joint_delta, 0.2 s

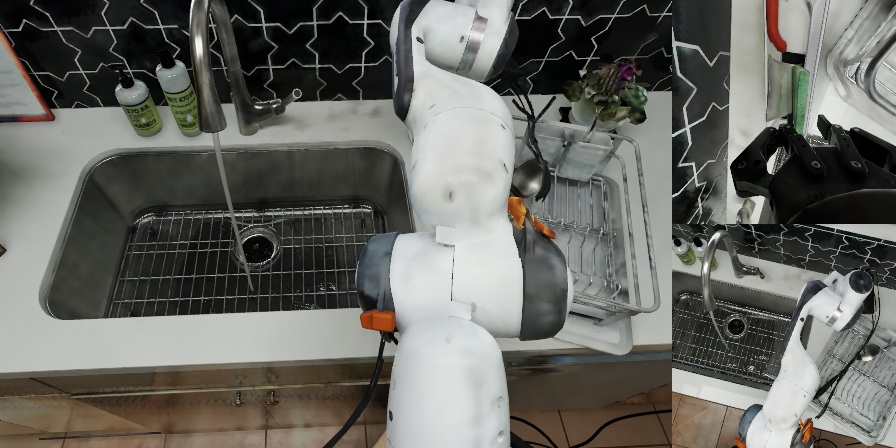R joints -48 50 -20 -51 21 104 -122, 666 441 332, 5 11 -99, -55 -83 -12, 43. Camera 2 143 993, 40 36 -84, 67 -75 0

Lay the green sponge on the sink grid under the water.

R507499497487497520499499
